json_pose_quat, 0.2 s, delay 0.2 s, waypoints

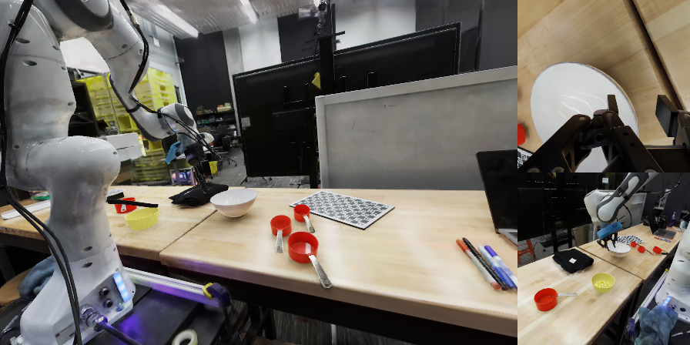R 419 -43 107, -24 -37 -90, 47 76 -44, 42. Camera -275 -558 339, 90 38 -23, 36 -92 -13
{"arm": {"position": [0.419, -0.043, 0.107], "rotation": [0.065, -0.265, -0.937, 0.218], "gripper": 0.042}}

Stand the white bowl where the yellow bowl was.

{"arm": {"position": [0.445, -0.058, 0.094], "rotation": [0.054, -0.178, -0.956, 0.226]}}
